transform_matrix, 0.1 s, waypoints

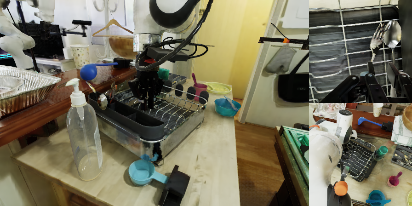R 603 190 135, -11 19 -97, 38 91 14, 24. Camera 391 614 380, 36 -82 -44, -91 -42 4
matrix: -0.918 0.380 -0.113 0.603 0.355 0.915 0.193 0.190 0.176 0.137 -0.975 0.135; gripper: 0.024

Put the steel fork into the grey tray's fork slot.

matrix: -0.911 0.398 -0.107 0.614 0.375 0.908 0.186 0.184 0.171 0.129 -0.977 0.135
